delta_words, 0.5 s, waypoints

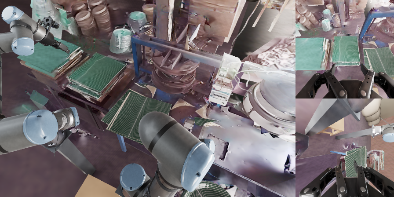R 94 1011 412, -71 64 29, -58 -77 27, 45. L -498 599 826, 20 88 44, 89 2 -46, 88. Camera 1061, 0 79 61, 100 0 0

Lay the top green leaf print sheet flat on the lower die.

R left 27 down 32 away 16 tipaway 2 ccw 2 tipleft 1 open 1
